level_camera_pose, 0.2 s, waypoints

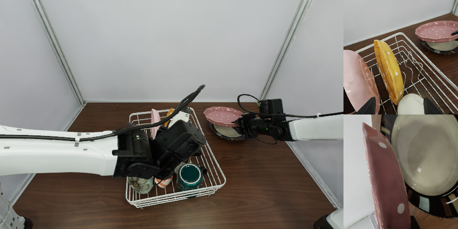R 285 482 516, -36 59 72, 14 80 -59, 17. L 21 365 341, 23 44 87, 94 14 -32, 55. Camera 582, 0 63 77, 100 0 0
R571620379464559572514580441017 L505591335523544587594514468055

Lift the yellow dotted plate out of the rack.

R578620385476551583513586451000 L504600336518547586596509475055
